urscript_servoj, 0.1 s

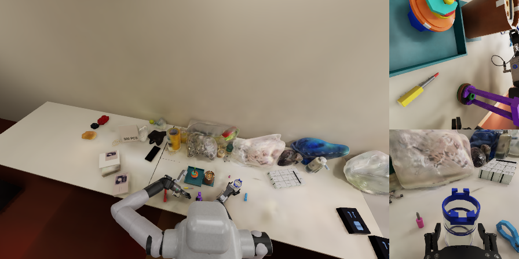R joints -14 0 -20 -94 8 -4 -69, 394 -286 48, 64 -73 -26, -75 -66 0, 70. L joints -57 55 88 -98 -115 54 4, 304 88 44, -19 -62 -76, -31 -70 64, 0. Camera -42 72 1269, 65 -1 -76, 0 -100 2
servoj([-0.2493, 0.0003, -0.3504, -1.6321, 0.1404, -0.0649, -1.2054]) # right
rq_move(2) # right
servoj([-0.9980, 0.9639, 1.5330, -1.7183, -2.0139, 0.9470, 0.0640]) # left
rq_move(255) # left

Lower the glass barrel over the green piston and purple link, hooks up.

servoj([-0.2293, 0.0108, -0.3325, -1.6146, 0.1537, -0.0653, -1.1899]) # right
rq_move(8) # right
